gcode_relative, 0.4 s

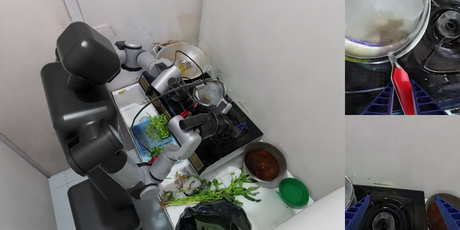R 537 -233 296, 95 12 -29, 13 -99 2, 103. L 449 -41 186, 50 -4 -87, -8 -100 0, 28. Camera 47 -612 1081, 27 52 -81, 89 -46 0

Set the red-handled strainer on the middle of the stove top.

T2 G91 G1 X-0.9 Y18.2 Z-0.3 A0.0 B0.0 C1.4 S0.0
